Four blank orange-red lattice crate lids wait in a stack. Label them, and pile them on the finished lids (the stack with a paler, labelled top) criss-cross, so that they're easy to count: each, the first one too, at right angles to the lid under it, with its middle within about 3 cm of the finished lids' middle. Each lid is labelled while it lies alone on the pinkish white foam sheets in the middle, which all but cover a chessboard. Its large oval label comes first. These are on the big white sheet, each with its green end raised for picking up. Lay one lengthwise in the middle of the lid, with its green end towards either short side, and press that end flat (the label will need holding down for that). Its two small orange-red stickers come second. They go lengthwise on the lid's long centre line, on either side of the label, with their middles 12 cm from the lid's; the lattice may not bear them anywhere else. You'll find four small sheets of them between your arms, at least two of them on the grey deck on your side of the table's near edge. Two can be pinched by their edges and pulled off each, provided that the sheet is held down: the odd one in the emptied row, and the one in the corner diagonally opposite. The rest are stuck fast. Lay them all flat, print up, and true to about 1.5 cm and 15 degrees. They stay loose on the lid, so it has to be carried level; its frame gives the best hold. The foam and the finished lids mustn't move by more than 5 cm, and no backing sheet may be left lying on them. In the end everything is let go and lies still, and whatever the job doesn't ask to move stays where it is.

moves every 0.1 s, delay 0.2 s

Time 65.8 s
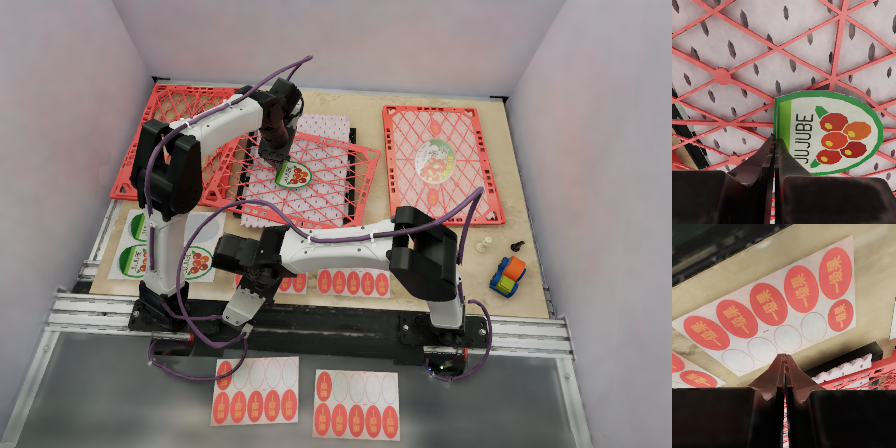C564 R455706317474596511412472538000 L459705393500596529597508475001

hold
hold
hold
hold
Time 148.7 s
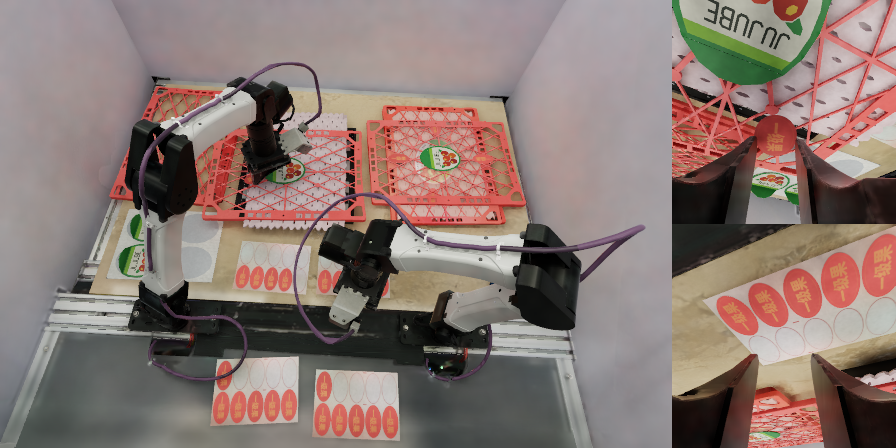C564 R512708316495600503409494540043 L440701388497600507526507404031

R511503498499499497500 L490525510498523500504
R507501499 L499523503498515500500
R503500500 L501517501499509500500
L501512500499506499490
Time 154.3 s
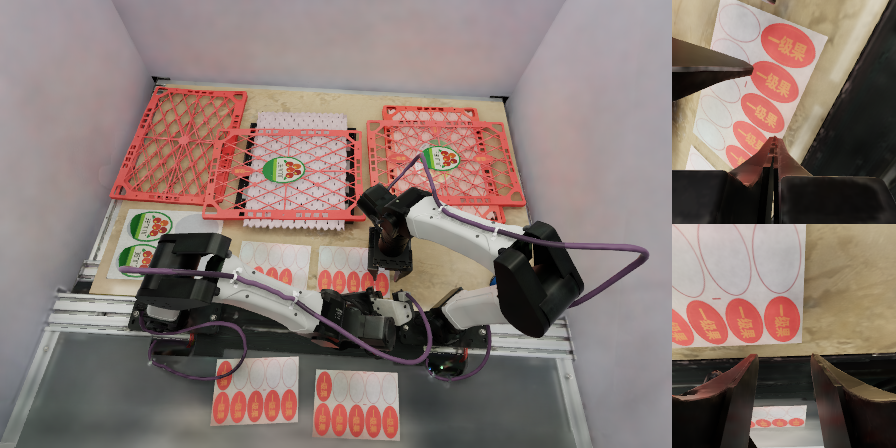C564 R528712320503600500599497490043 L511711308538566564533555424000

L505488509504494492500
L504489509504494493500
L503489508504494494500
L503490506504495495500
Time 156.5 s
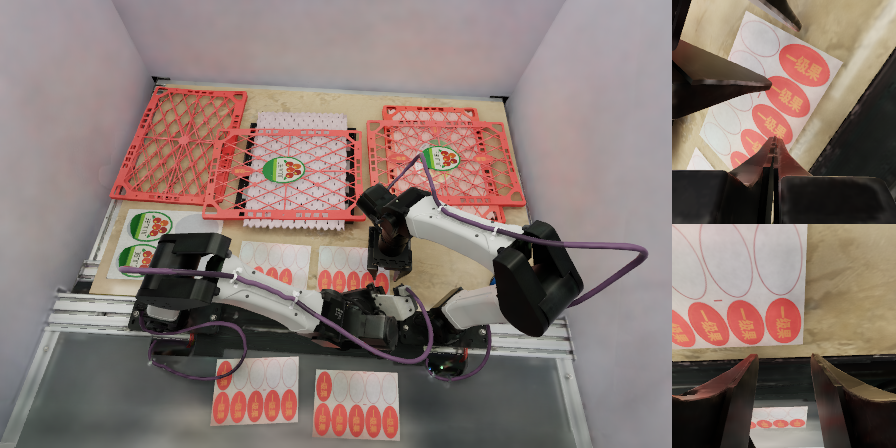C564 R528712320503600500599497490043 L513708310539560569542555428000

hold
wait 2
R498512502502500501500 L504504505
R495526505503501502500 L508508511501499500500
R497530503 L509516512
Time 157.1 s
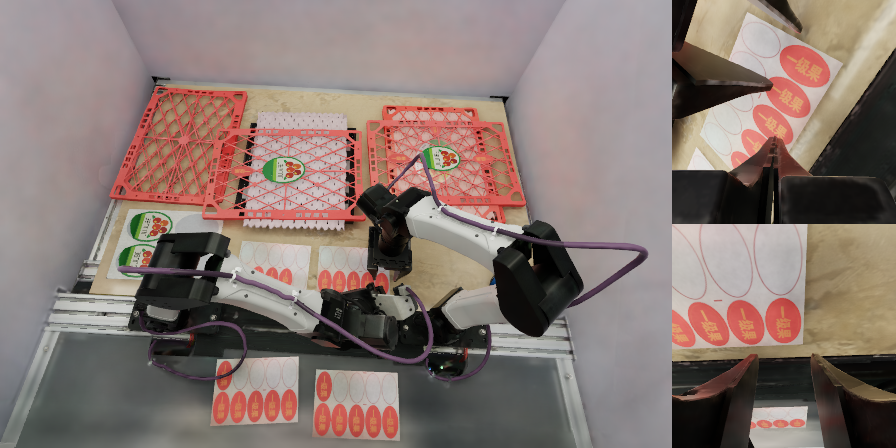C564 R528713320502600500599498490043 L513707310540560569542555428000

R498528502501501501500 L508526513
R499519502502501501500 L505534509
R501516501501501500500 L501538505501500504500
R502515500 L497537503501500504500
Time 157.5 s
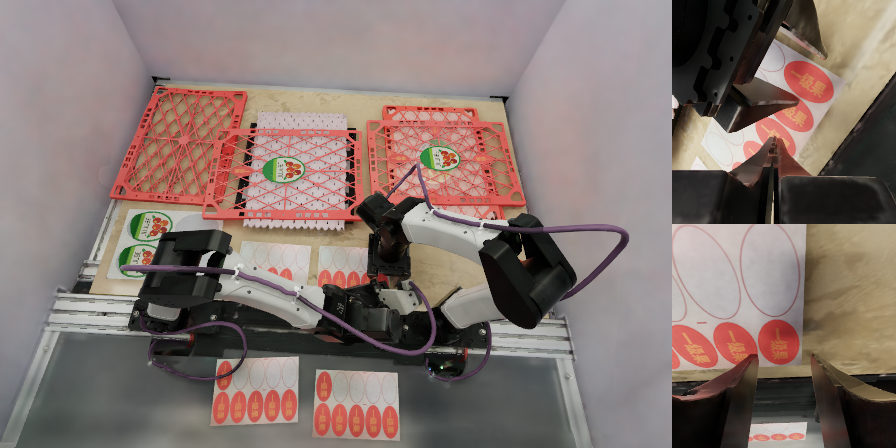C564 R529721320503600499599497490043 L516709313541559570544554429000

R503514500 L494534502501500504500
R503513500501500500494 L491534501501500504500
R503512500501500500494 L488536501501500505500
R503512500501500499492 L488533501501500506500
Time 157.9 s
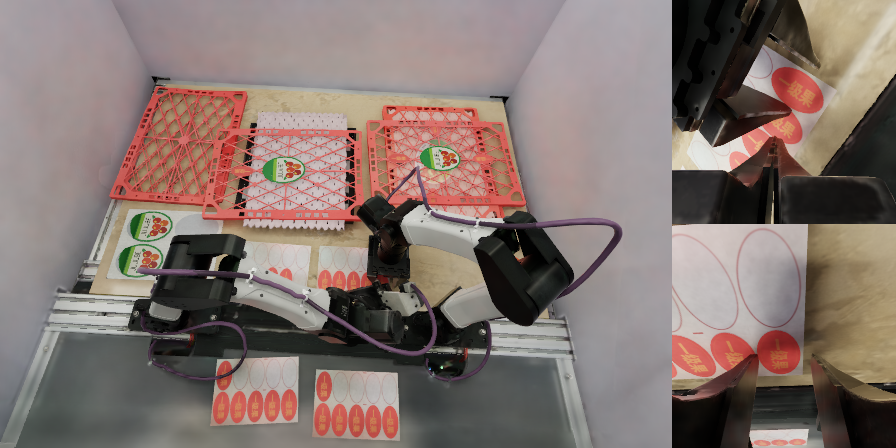C564 R529722319502600498599498489039 L517713313542558570545553428000

R505512500 L489529501501500506500
R506512500502500497494 L490525501501500506500
R506512500502500497494 L490523501501500505500
R506512500502500497492 L489523501501500505500
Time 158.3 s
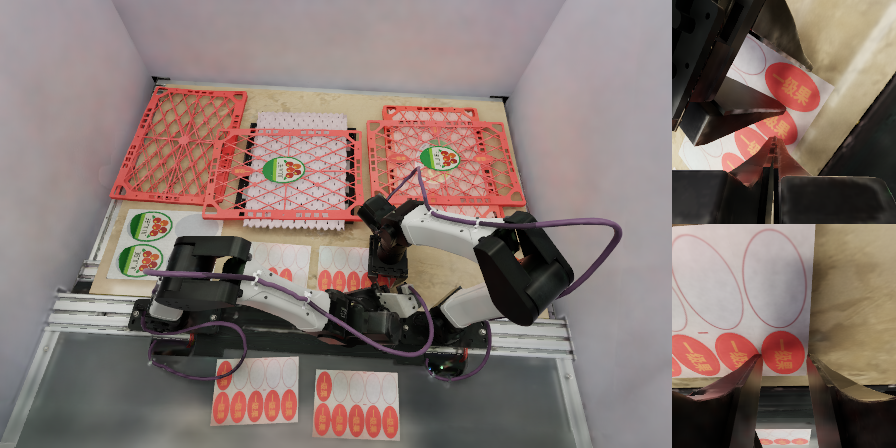C564 R528722319501600498599499489036 L517715313542558570545554428000

R506512500502500497490 L489521502501500505500
R506512500502500497490 L492514502501500504500
R506512500502500497490 L492515501500500505500
R506512501502500497490 L492515501500500504500
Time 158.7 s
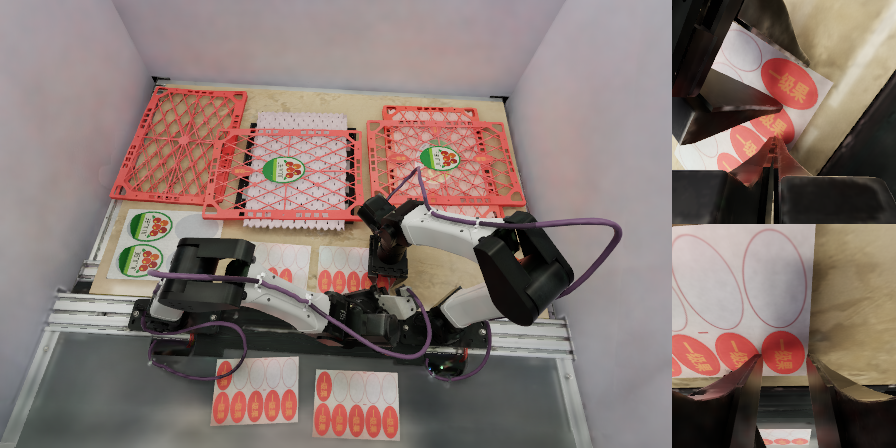C564 R528722319501600498599499489036 L516717313541558570544555429000

R506512501502500497490 L492515501499500504500
R506512501502500497490 L492514501499500504500
R506512501502500497490 L492514501498500505500
R506512500502500497490 L492515501498500505500
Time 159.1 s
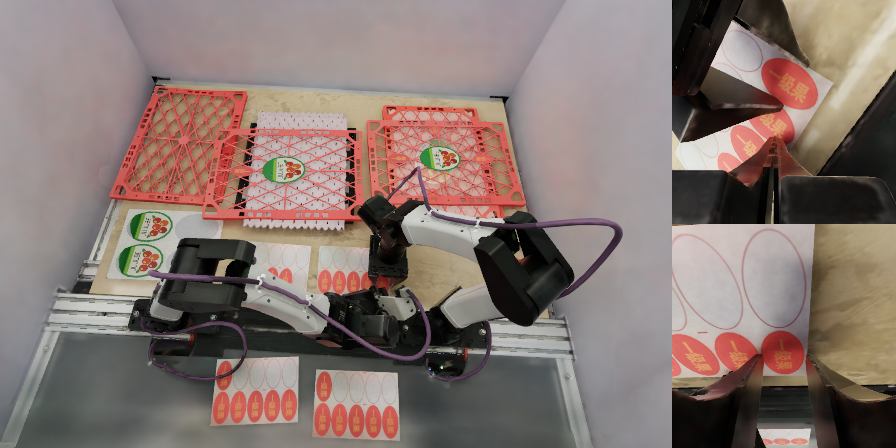C564 R528722319501600498599499489035 L516717313542557571544555430000

R506512500502500497490 L492515501498500505500
R506512501502500497490 L492514501498500505500
R506512501502500497490 L492514501498500505500
R506512501502500497490 L492514501498500505500
R506512500502500497490 L492514501498500505500
R506512500502500497490 L492514501498500505500
R506512500502500497490 L492514501498500505500
R506512501502500497490 L492514501498500505500
R504510501502500496514 L492514501498500505500
R502508502502500495500 L492514501498500505500
R500502502502500495500 L492515501498500505500
R494497503502500497492 L492514501498500505500
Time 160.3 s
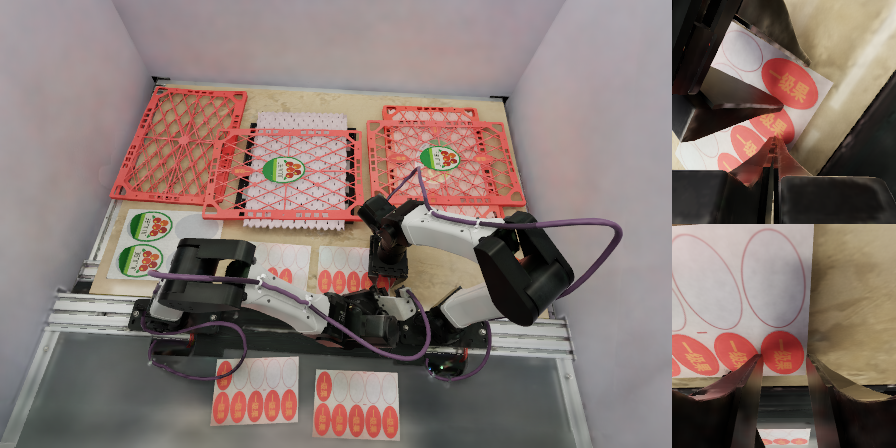C564 R530722319504600498599496489046 L516717313542557571544555430000

R494501503502501498491 L492514501498500505500
R496505502502501499493 L492514501498500505500
R500509503 L492514501498500505500
R502513502 L492515501498500505500
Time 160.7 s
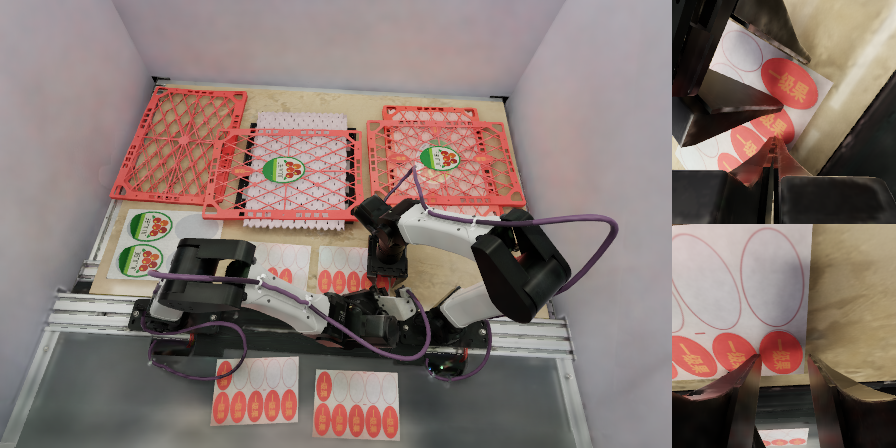C564 R529722319505600498599495490038 L516717313542557571544555430000

R502513502 L492514501498500505500
R502513502 L492515501498500505500
R502513501501501499493 L492514501498500505500
R502513501501501499493 L492514501498500505500
R503513501501501498493 L492514501498500505500
R504512501 L492514501498500505500
R504512501502500498494 L492514501498500505500
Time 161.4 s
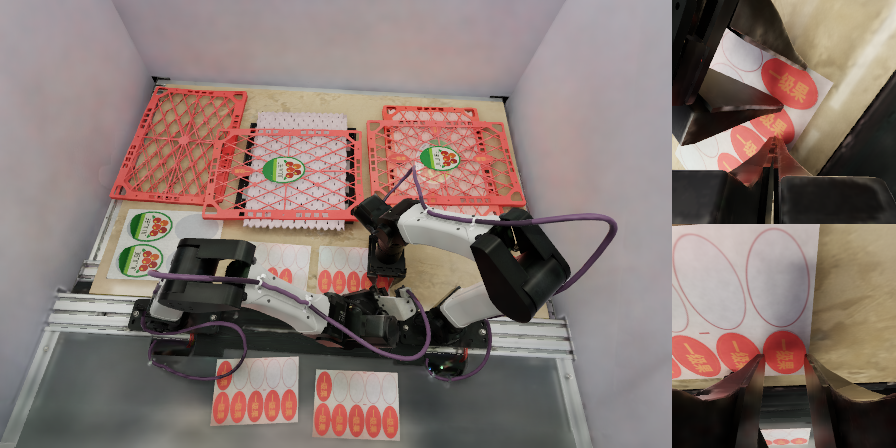C564 R528722320503600498599497490032 L516717313542557571544555430000

R504513501502500498494 L492514501498500505500
R504513501502500498504 L492515501498500505500
R504513501 L492515501498500505500
R504513501 L492514501498500505500
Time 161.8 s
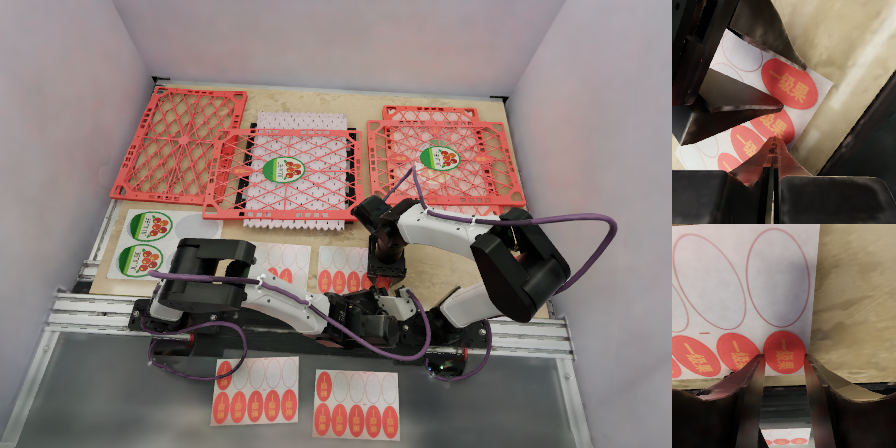C564 R528722320503600498599496490032 L516717313542557571544555430000

R504513501 L492514501498500505500
R504513501 L492514501498500505500
R504513501 L492514501498500505500
R504513501502501498500 L492515501498500505500
R504513501502501498500 L492514501498500505500
R504513501 L492514501498500505500
R504513501 L492514501498500505500
R504513501 L492514501498500505500
R504513501 L492514501498500505500
R504513501 L492514501498500505500
R502506501 L492514501498500505500
R499501501 L492514501498500505500
R498496501502501498500 L492514501498500505500
R497492502502501498500 L492514501498500505500
R495488502 L492514501498500505500
R492484503 L492514501498500505500
R490480503 L492514501498500505500
R488478503 L492514501498500505500
R489474502502501500490 L492515501498500505500
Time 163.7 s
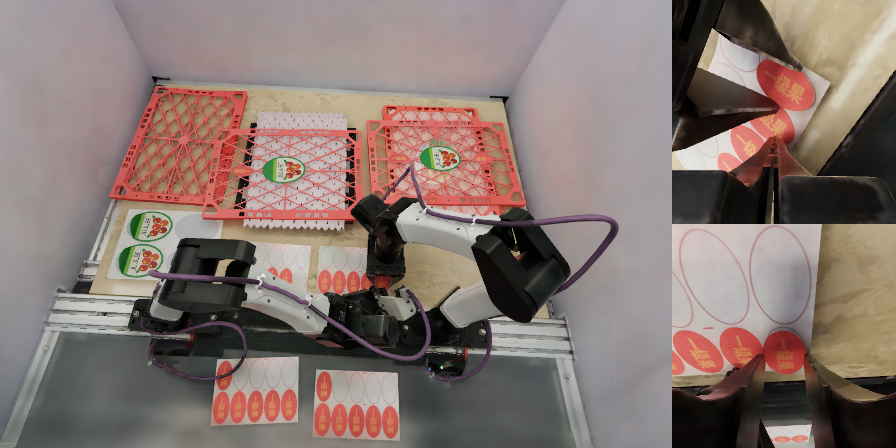C564 R527720320505600498599495490032 L516717313542557571544555430000

R490471502 L492515501498500505500
R494477500 L492514501498500505500
R498484499 L492514501498500505500
R501491498 L492514501498500505500
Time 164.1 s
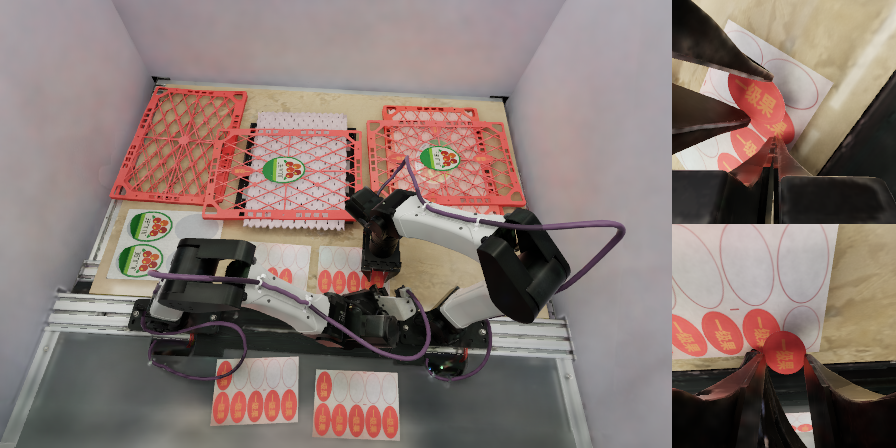C564 R523713321504600499599496490032 L516717313542557571544555430000

R500493499 L492514501498500505500
R499493500 L493514501498500505500
R498493501 L493514501498500505500
R498494502 L493514501498500505500
